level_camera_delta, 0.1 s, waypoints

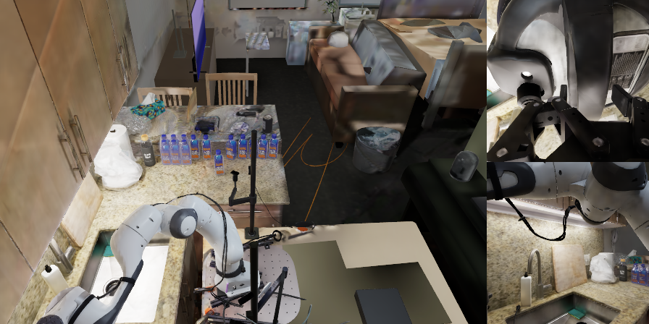R -624 1211 503, -35 91 23, -55 0 -83, 56. Camera 1626, 0 63 78, 100 0 0

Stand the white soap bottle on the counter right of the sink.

R503496502500498500499
